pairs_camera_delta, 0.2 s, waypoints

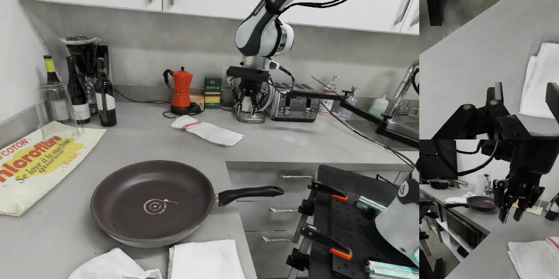R 141 -106 892, -8 90 43, -88 -27 38, 47. Camera 470, 8 -89 -45

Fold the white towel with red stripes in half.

position x=-13 y=+10 z=+36 rotation rx=+0.2 ry=+7.8 rz=+3.9
